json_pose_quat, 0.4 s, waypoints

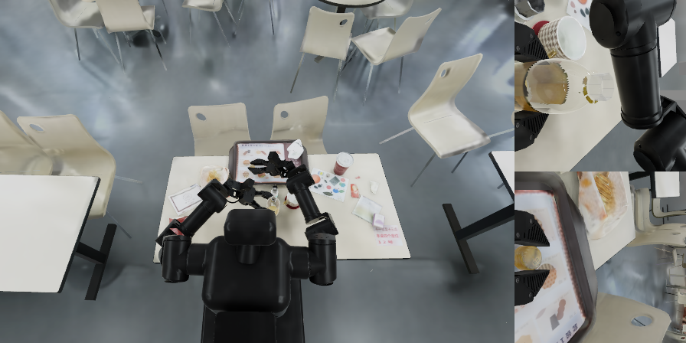R 579 15 35, 29 82 -49, 94 -34 0, 30. L 323 -98 94, -17 -87 -47, -98 19 1, 55. Camera -172 -34 1351, 48 1 -88, 2 -100 -1
{"right": {"position": [0.579, 0.015, 0.035], "rotation": [0.293, -0.706, -0.495, -0.414], "gripper": 0.030}, "left": {"position": [0.323, -0.098, 0.094], "rotation": [0.399, 0.546, -0.661, 0.325], "gripper": 0.055}}

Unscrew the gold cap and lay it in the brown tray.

{"right": {"position": [0.582, 0.013, 0.036], "rotation": [0.291, -0.706, -0.494, -0.416], "gripper": 0.000}, "left": {"position": [0.322, -0.098, 0.092], "rotation": [0.398, 0.547, -0.661, 0.325], "gripper": 0.014}}
